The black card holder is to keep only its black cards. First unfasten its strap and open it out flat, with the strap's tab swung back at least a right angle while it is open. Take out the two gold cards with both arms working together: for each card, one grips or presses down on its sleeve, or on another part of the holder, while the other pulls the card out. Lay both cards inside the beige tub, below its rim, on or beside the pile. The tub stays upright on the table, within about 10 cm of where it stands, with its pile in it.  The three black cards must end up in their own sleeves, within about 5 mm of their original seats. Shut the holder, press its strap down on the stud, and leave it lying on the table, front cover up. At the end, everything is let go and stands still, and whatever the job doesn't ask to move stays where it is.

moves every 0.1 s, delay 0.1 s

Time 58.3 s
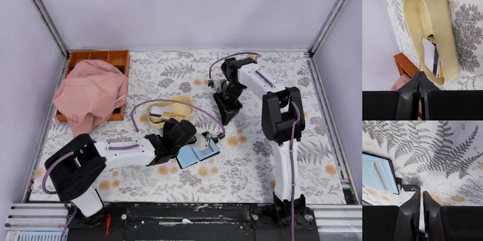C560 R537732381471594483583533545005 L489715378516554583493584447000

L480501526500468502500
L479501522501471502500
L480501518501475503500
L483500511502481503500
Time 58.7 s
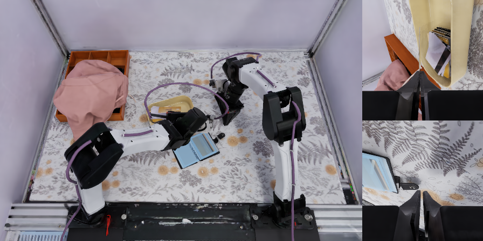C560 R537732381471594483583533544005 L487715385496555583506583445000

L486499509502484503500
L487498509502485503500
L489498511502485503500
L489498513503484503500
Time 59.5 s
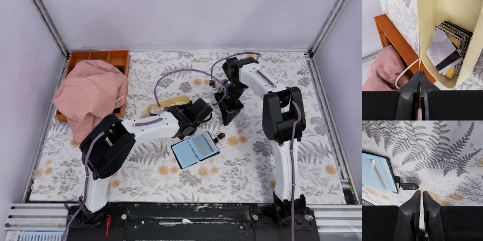C560 R537732381471594483583533544005 L483716390480557580516582445000

L493497504503493503500
L494496504503494503500
L495496505504495503500
L495496505504495503500
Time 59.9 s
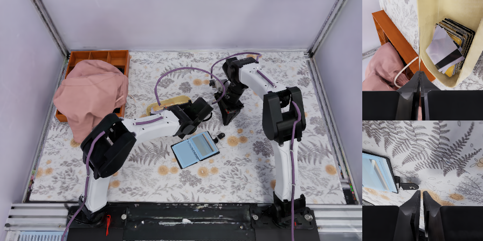C560 R537732382471594483583533544005 L483716390478557579516582445000

L496497505504495503500
L496497503503496502500
L497498501502498501500
L498498500
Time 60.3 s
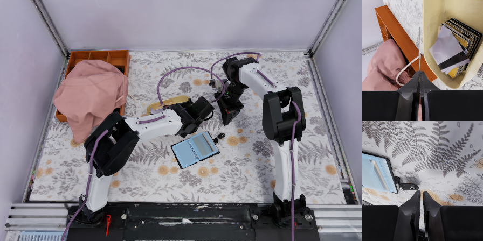C560 R537732382471594483583533544005 L482716391474554580517584448000

hold
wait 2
L499506497
L497513495
L497519494
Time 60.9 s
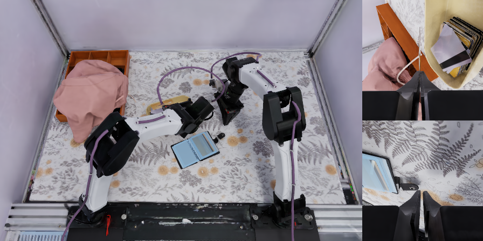C560 R537732382471594483583533544005 L482716391473554580517584449000

L497524494
L499524496
L501525498
L502522498
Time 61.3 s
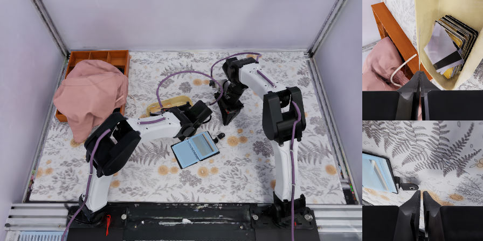C560 R537732382471594483583533544005 L480720390473554580517584449000

L501517497
L501511497500501500514
L501508497500501500514
L500508497499501500513
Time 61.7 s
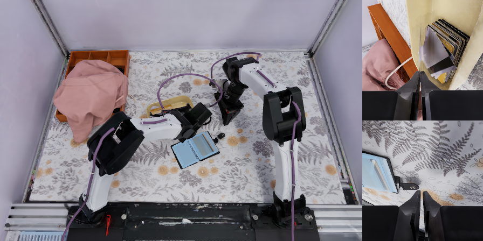C560 R537732382471594483583533544005 L481723390473553580517584449014

L500508496
L500507496
L501506497
L502503499
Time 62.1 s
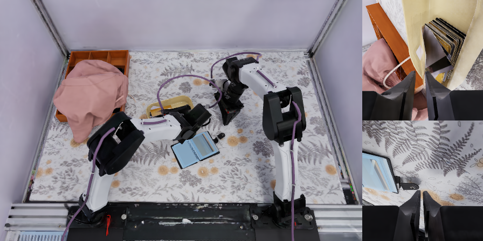C560 R537732382471594483583533544005 L480724390473554580517584449014

L502502500
L501502500
L503496493
L505489488
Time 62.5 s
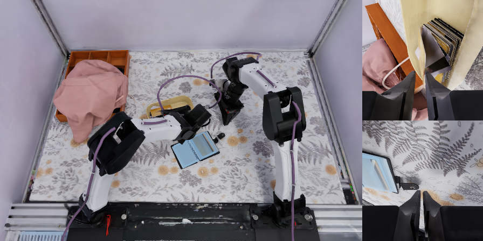C560 R537732382471594483583533544005 L480724390473554580517584449014

L507483482
L507476479
L509468473
L511459469502498499500
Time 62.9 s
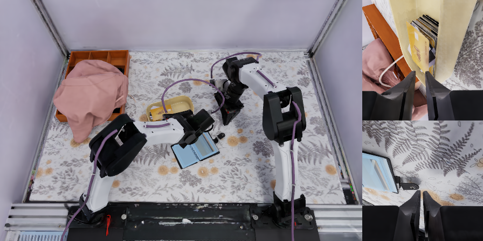C560 R537732382471594483583533544005 L482725385473556578515583446014

R491501496 L513459470504506497500
R482501491 L512462472505513496500
R475501488 L506471476505519497500
R468500486 L505479481504523498500
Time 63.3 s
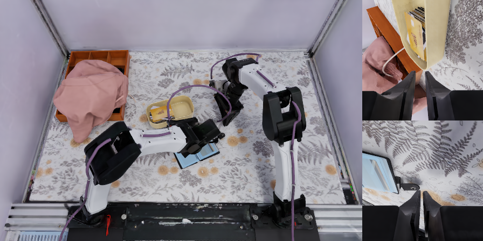C560 R536732380471594483583533544005 L486720374479555581511583446014

R465500486 L512485486503525497500
R466500487 L517488488502528496500
R468501487 L521488487502529496500
R468501488 L523487487503530495500
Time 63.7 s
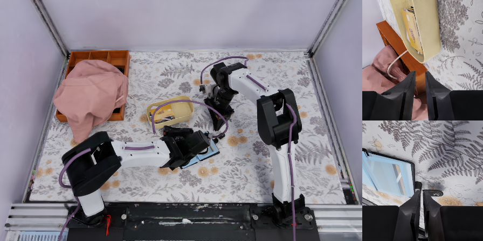C560 R526733375472594482583533545005 L484720368498555584497584445014

R477500492 L524486486503531495500
R485499497 L524487486503531495500
R493499500 L524486485502532495500
R496499501 L524486485502532494500
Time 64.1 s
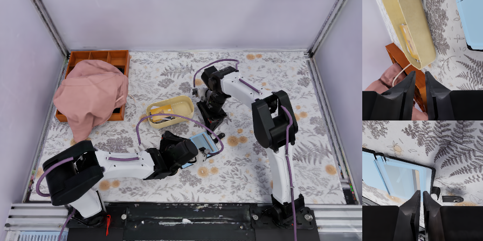C560 R521733372472594482583533545005 L486720363517555582485584447014

R497499501 L525487484502532494500
R497499501 L524487483503532494500
R497499501 L524488482503533495500
R498499500 L523488482503533495500
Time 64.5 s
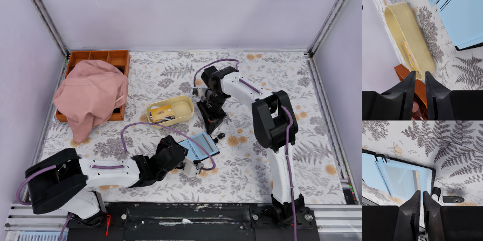C560 R521733372472594482583533544005 L488721358538555574474584452014

L524487481503533495500
L523487482503533494500
L522490482503533494500
L521492481503533494500
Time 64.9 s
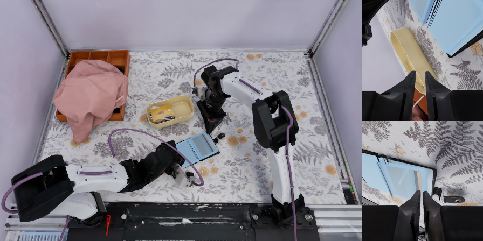C560 R521732373471594483584533544005 L491722353557555562463584460014

L520495482503532495500
L520495483504532494500
L520498486504525494500
L519499489504518494500
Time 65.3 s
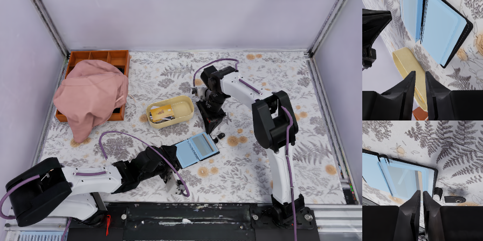C560 R520732373471594483583533544005 L492725349569555546455583468014

L518498491504513494500
L515498494503509495500
L513497496503508494500
L512497497503507495500
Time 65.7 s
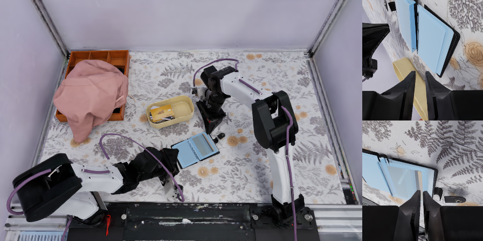C560 R520732372471594483583533544005 L494728348573554541454584472014

L511499497503506495500
L511498497503506495500
L511498497503506495500
L510496498502505495500
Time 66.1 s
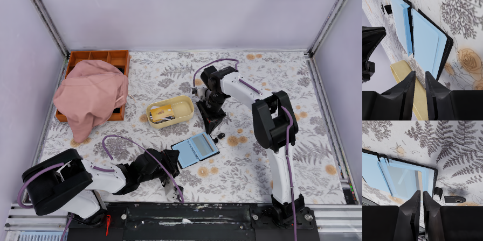C560 R520732372471594483583533544005 L494731347574554540454584473014

L510493497502505495500
L510490497502505495500
L510490497502505496500
L509492497502505496500
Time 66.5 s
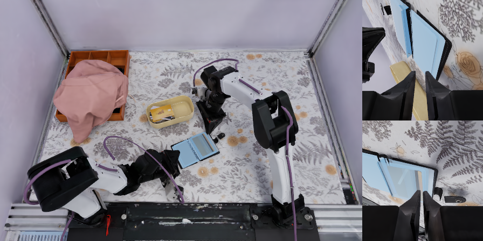C560 R520732372471594483583533544005 L495732348575553541454585474014

L508493497501505497500
L507493497501505497500
L505496497501504498500
L504496498501503499500
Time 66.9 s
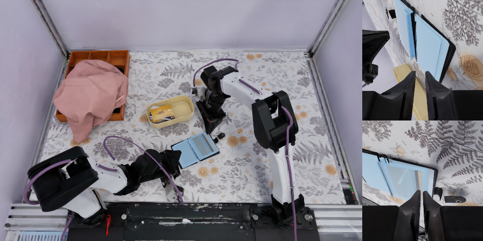C560 R520732372471594483583533544005 L497731347577551538455586476014

L502497500
hold
hold
hold
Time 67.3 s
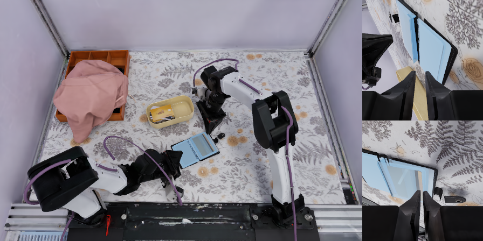C560 R520732372471594483583533544005 L497730346578550537455587477014

hold
R499504501 L500505503
R497507501 L501511505
R497507501 L501512506
R498511500 L499514505
R498513500 L499509504
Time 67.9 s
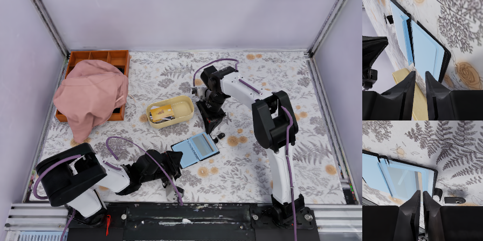C560 R520733373471594484583533544005 L497734347578551537454586476014

R498515499 L499507503
R497513500 L498508501
R498514501 L498506501
R498515500 L497506500
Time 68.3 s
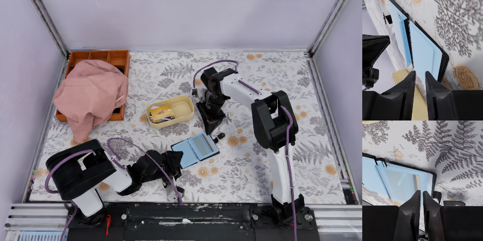C560 R520734373471594484583533544005 L498735348579549537456587478014

R498517500 L497506500
R498517499 L496506500
R498515500 L496506500
R498514500 L496506500
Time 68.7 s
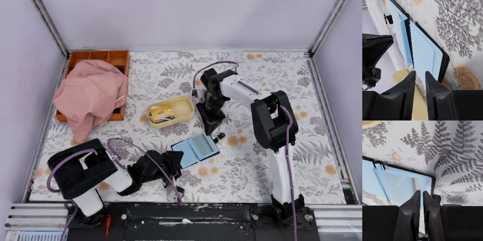C560 R520736373470594485583533545005 L498735348579548538457587478014

R499513499 L497506499
R499513498 L497506499
R499513498497500499500 L497506499
R499513498497500499500 L497506499
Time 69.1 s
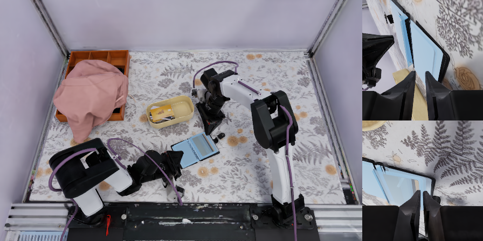C560 R520736373470594485583533545005 L498735348579548538457588479014

R499512498 L497506499
R499508499 L497506499
R499504499 L497506499
R499504499 L497506498
